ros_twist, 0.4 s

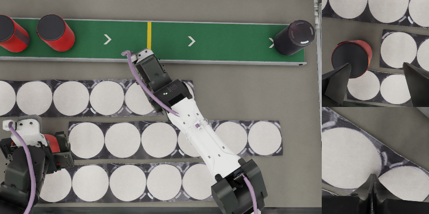R 430 -27 18, 29 18 -94, 51 -86 -1, 0. L 270 253 142, 62 10 -78, 14 -99 -1, 90. Camera 303 -12 878, 10 -3 -99, 1 -100 3

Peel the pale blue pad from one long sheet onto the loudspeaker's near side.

right_twist: {linear: {x: 0.000, y: 0.000, z: 0.000}, angular: {x: 0.00, y: 0.00, z: 0.00}}
right_gripper: {position: 0.000}
left_twist: {linear: {x: 0.115, y: -0.080, z: -0.040}, angular: {x: -0.07, y: 0.24, z: 0.33}}
left_gripper: {position: 0.091}
